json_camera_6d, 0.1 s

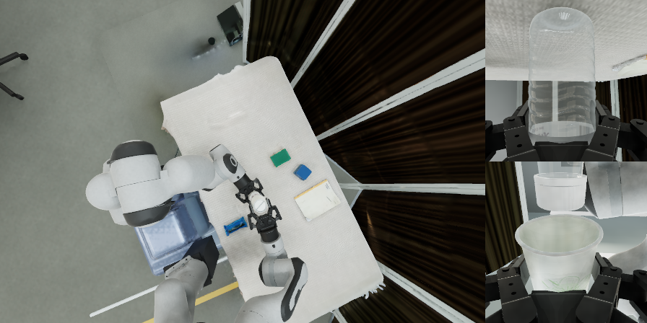R 68 171 853, -31 -92 -22, -95 32 -1, 59. L 70 188 1045, 59 76 29, 78 -62 3, 56. Camera 1147, 0 -5 -100
{"right": {"position": [0.068, 0.171, 0.853], "rotation": [-0.079, -0.206, 0.975, -0.947, 0.321, -0.009], "gripper": 0.059}, "left": {"position": [0.070, 0.188, 1.045], "rotation": [-0.199, -0.214, 0.956, 0.785, -0.619, 0.025], "gripper": 0.056}}

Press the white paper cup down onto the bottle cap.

{"right": {"position": [0.069, 0.179, 0.879], "rotation": [-0.078, -0.191, 0.979, -0.947, 0.321, -0.013], "gripper": 0.059}, "left": {"position": [0.068, 0.186, 1.051], "rotation": [-0.209, -0.227, 0.951, 0.782, -0.622, 0.023], "gripper": 0.046}}
